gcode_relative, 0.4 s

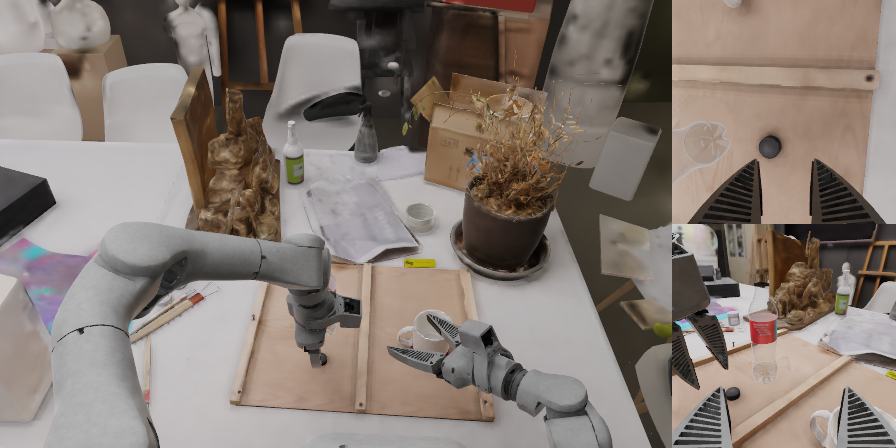R 564 -99 159, 67 66 -33, 71 -71 1, 110. L 566 99 86, 21 -2 -98, -98 -3 -21, 49. Camera -173 28 1082, 76 3 -65, 4 -100 0

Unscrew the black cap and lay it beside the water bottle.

T1 G91 G1 X0.0 Y0.0 Z0.0 A0.0 B0.0 C0.0 S110.3
T2 G91 G1 X-2.5 Y-0.1 Z3.5 A0.0 B0.0 C0.0 S50.0
